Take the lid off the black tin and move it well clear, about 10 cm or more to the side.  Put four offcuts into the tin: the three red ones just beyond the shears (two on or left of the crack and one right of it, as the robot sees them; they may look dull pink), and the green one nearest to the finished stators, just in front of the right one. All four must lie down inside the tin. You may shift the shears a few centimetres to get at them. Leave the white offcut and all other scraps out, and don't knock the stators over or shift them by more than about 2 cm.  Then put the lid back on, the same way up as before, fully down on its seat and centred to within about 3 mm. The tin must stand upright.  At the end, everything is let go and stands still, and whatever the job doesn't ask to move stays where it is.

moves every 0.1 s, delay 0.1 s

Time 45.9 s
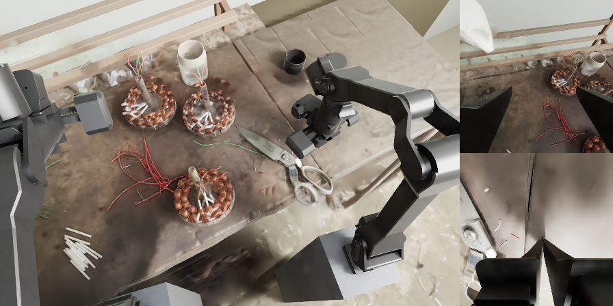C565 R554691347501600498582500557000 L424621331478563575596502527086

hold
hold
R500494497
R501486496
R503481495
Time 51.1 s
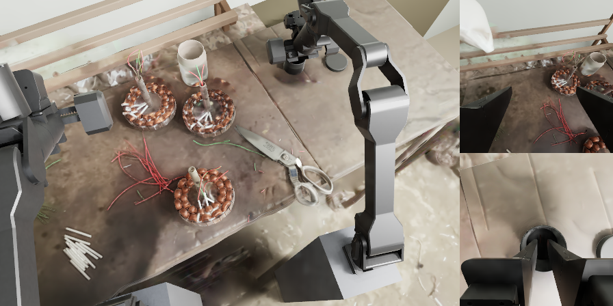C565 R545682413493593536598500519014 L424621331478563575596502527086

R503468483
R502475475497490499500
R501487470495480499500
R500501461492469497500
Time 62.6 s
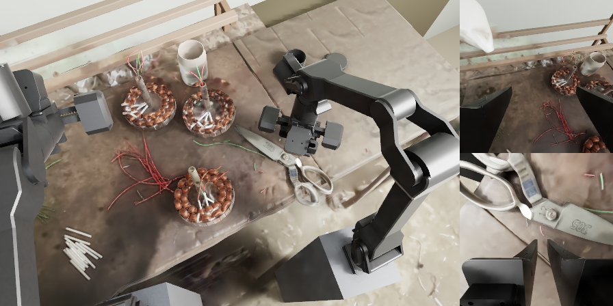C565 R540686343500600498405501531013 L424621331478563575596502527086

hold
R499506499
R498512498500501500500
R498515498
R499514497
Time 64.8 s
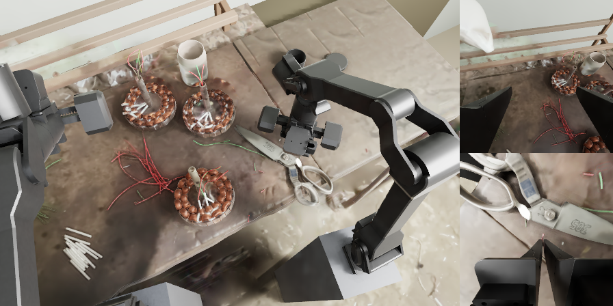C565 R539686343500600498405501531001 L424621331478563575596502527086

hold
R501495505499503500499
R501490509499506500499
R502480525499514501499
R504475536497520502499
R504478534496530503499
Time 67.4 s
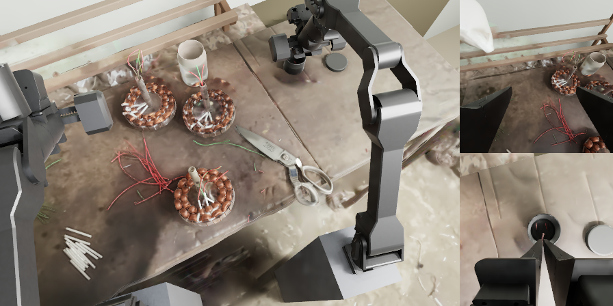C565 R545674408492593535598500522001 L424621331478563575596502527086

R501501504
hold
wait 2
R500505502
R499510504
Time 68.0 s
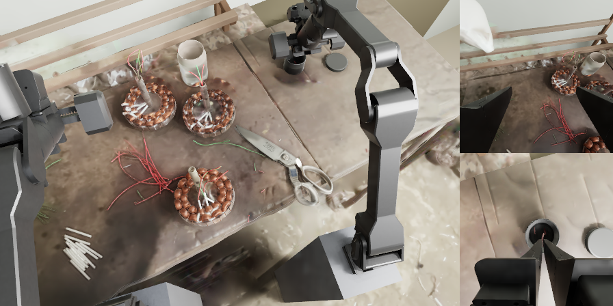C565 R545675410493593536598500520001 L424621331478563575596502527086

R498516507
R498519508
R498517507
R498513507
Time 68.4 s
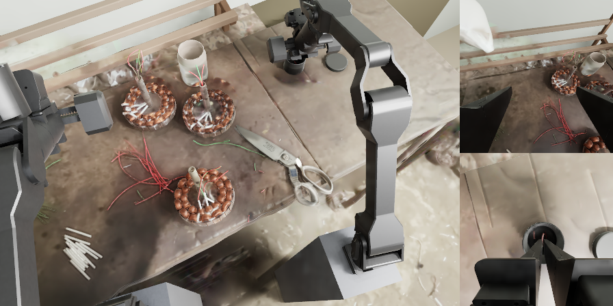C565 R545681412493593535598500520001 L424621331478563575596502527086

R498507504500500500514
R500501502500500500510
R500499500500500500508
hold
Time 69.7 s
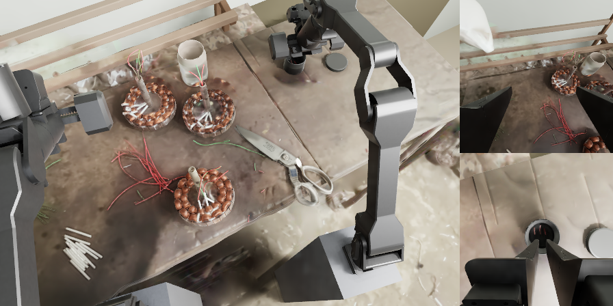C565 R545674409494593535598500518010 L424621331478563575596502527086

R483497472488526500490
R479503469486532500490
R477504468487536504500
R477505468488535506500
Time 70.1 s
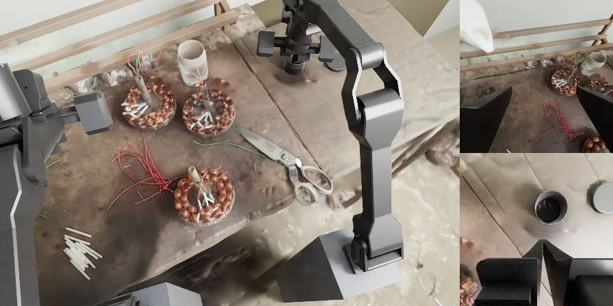C565 R539672398505598520598499482000 L424621331478563575596502527086

R477505468488535508500
R476505468487534509500
R475505467485534510500
R475505467484535510500
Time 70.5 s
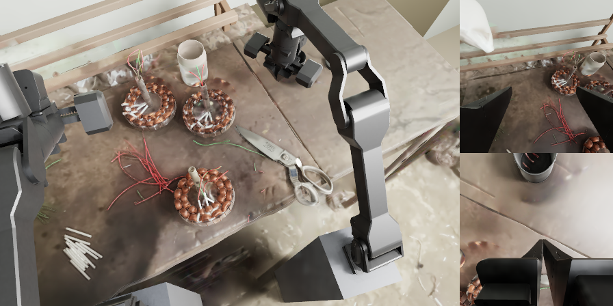C565 R530674385501600500578499437000 L424621331478563575596502527086

R475505468487535512500
R475505468491535513500
R475505469494535514500
R474505470495535515500
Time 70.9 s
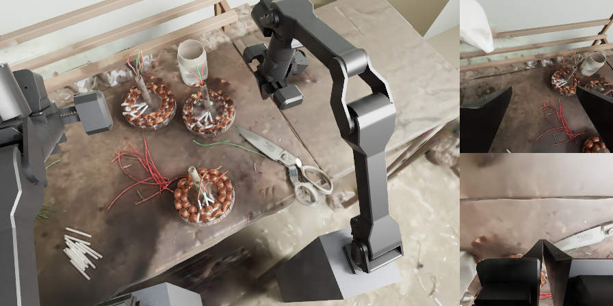C565 R521676371483598488539496408000 L424621331478563575596502527086

R472509470497534516500
R471512471499533515500
R469515471500525511500
R467518471500517508500
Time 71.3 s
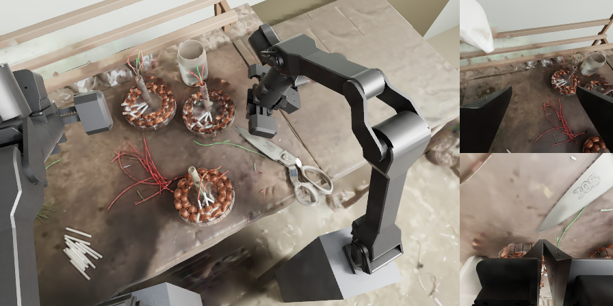C565 R510680359462592499493496400000 L424621331478563575596502527086

R476515480500510505500
R484510488501506503500
R494503497501503502500
R498502498
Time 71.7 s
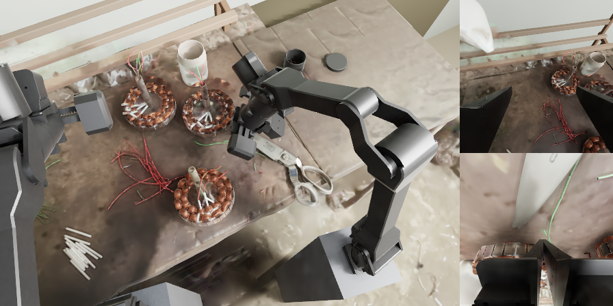C565 R502685351457590505480496402000 L424621331478563575596502527086

hold
hold
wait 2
R498506499
R497513498
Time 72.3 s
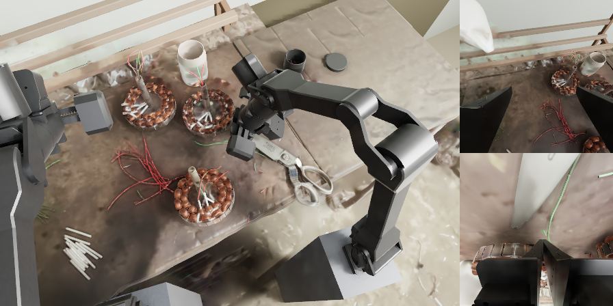C565 R501686351456590506480496402000 L424621331478563575596502527086

R495514499
R495512500
R495508501
R496507501
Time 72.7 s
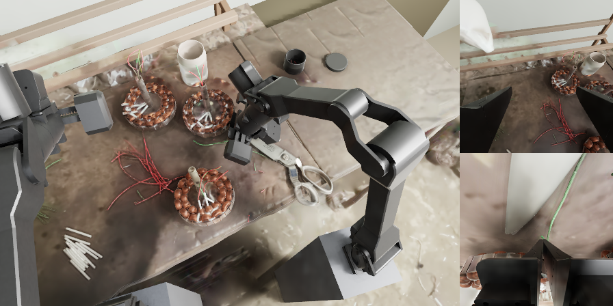C565 R500691351456590506480496402000 L424621331478563575596502527086

R498503502
hold
hold
hold
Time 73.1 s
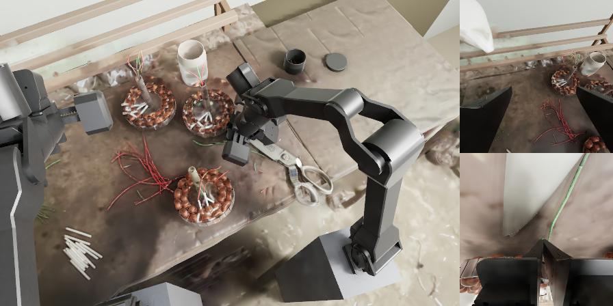C565 R499692351456590506480497402000 L424621331478563575596502527086

hold
R500501500
R499502500
R500502500
R500500500
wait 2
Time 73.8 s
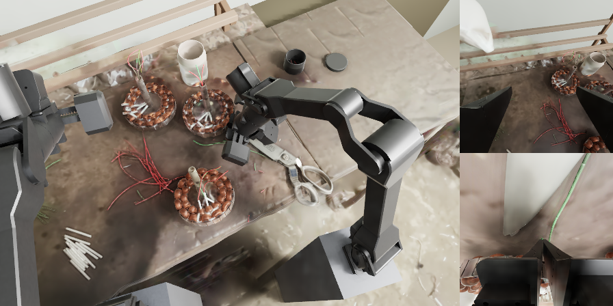C565 R499692351456590506480497402000 L424621331478563575596502527086

hold
R500502500
R500504500
R500503500
R501502499
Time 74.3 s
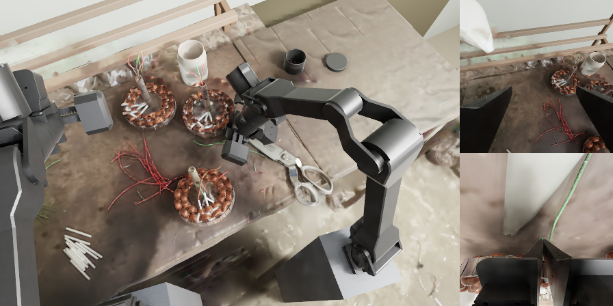C565 R498692352455589506480497402000 L424621331478563575596502527086

R501502499
R501502498
R501502498
R501503498
R502502499
R501502499
R502503499
R501502499
R501502498
R503502500
R506502501
R506502501
R507502502
R507502503
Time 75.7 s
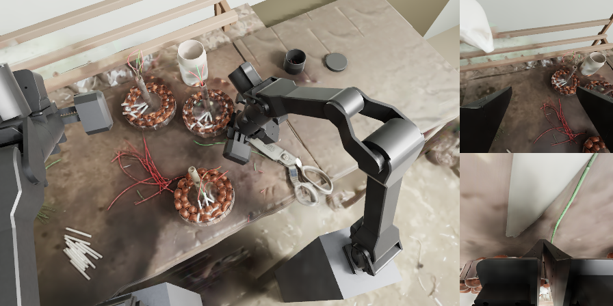C565 R499692352455589506480496402000 L424621331478563575596502527086

R507502503
R505497502
R503493500
R503491500500496499500
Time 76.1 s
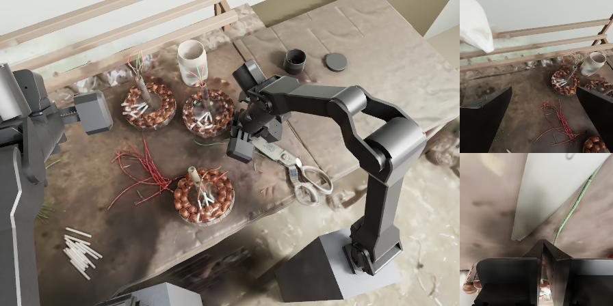C565 R502692353456589505480496402000 L424621331478563575596502527086

R502490499500490500500
R503489499500485500514
R503490499500482500511
R502492499501486500510
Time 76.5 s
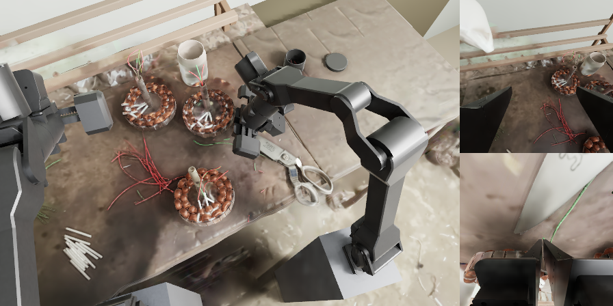C565 R503688353456590499494496400008 L424621331478563575596502527086

R502495499500491500500
R501497499500496500500
hold
hold
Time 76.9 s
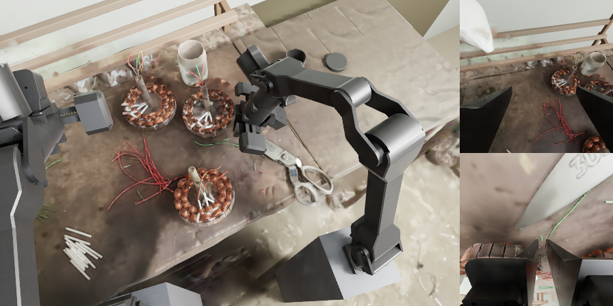C565 R504687353456590494506496400010 L424621331478563575596502527086

hold
hold
R499500500500503501500
R499501500500506501500
R497503499500513502500
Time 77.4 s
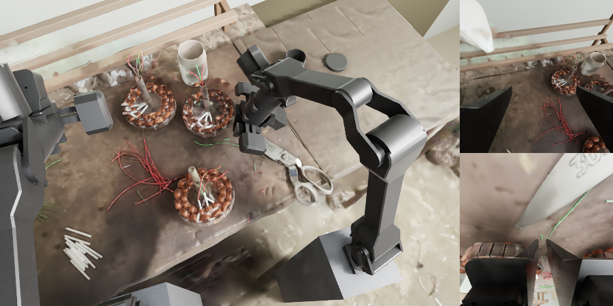C565 R503687353456589495504496400010 L424621331478563575596502527086

R496505499500518502500
R495506498500521503500
R496505498501521503500
R497503499501515502500
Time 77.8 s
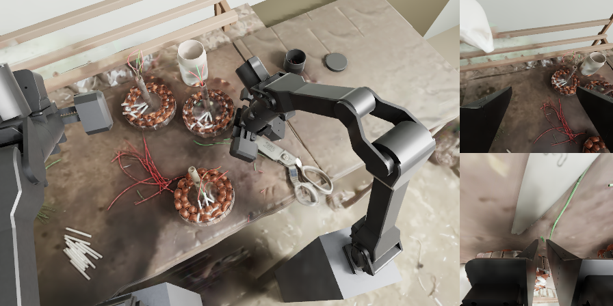C565 R502689352454588507479496402010 L424621331478563575596502527086

R498502499500510501500
R499500500501504501500
hold
hold
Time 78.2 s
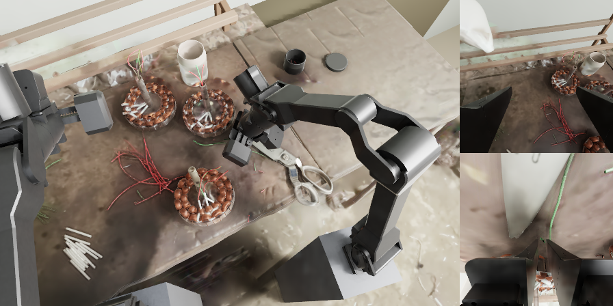C565 R501690351454588513467497406010 L424621331478563575596502527086

hold
hold
R497502501
R495505501
R493505503
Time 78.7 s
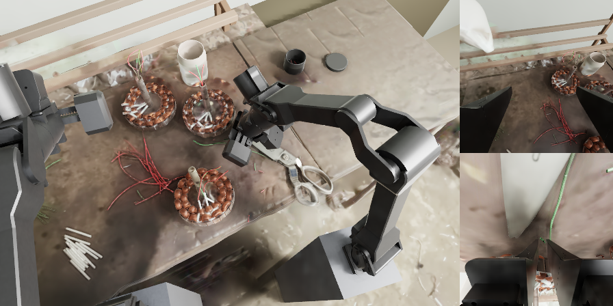C565 R501690351454588513467497406010 L424621331478563575596502527086

R492505503
R494505503
R496506502
R498504501
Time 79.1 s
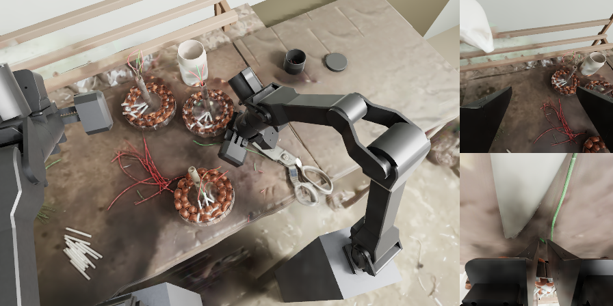C565 R499692352454588513467497406010 L424621331478563575596502527086

R499502500
R500500500500500500500
R500500500500500500500
hold
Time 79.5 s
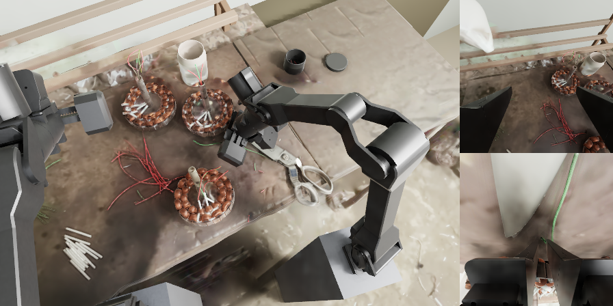C565 R498692352453587513467497405010 L424621331478563575596502527086

hold
hold
R500501500500500500490
R500501500500500500490
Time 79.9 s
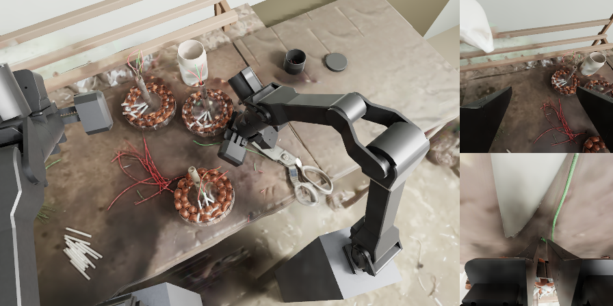C565 R498692352453587514467497406005 L424621331478563575596502527086

hold
hold
hold
R502495499
R503488498
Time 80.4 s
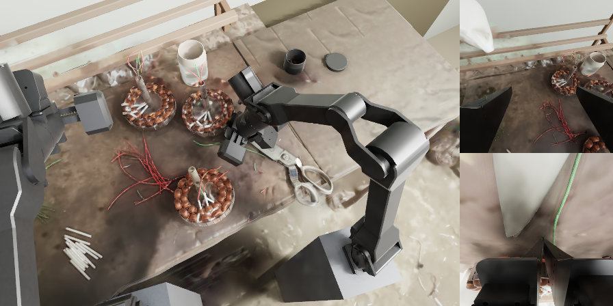C565 R498692352453587514467497406000 L424621331478563575596502527086

R505484497
R507483498
R505490499
R501496500
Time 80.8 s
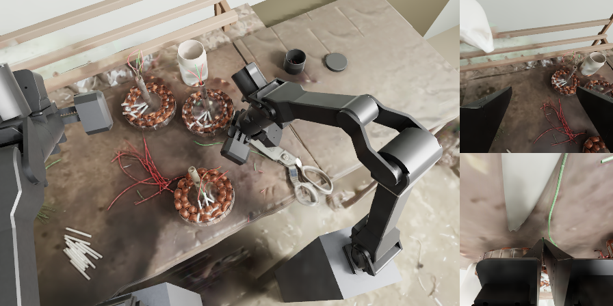C565 R500687351454588513467497406000 L424621331478563575596502527086

hold
hold
R500498501
R500498501
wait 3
R505496502500498499500
R510493505499496498500
R522484515499490496500
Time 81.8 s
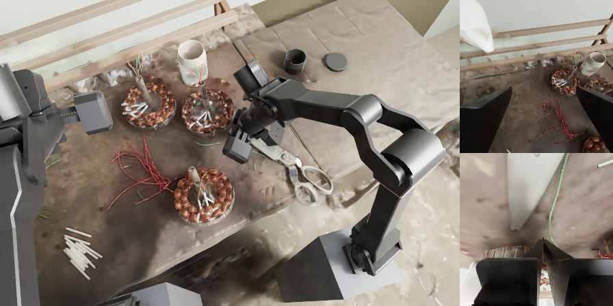C565 R502686352454588512469497405000 L424621331478563575596502527086

R532478522498485494500
R533481525499476489500
R528487523499469485500
R524491524501464484500
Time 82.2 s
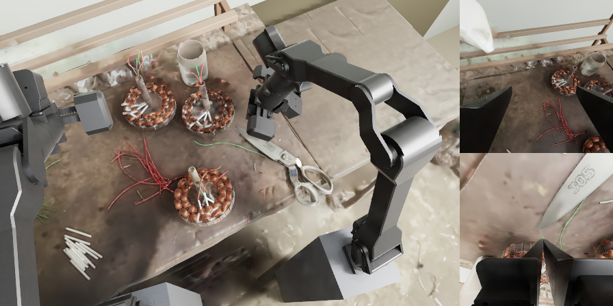C565 R513678361461592499494496400000 L424621331478563575596502527086

R523493526502464484500
R523495528504464484500
R522495529506464485500
R523496530510465486500
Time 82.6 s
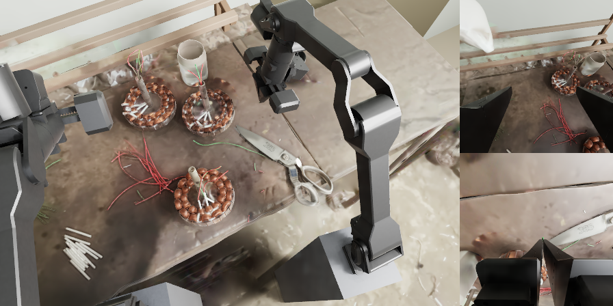C565 R521675372485598488543496410000 L424621331478563575596502527086

R522495530513465488500
R521496530514465489500
R521495531514464489500
R522495531513464490500
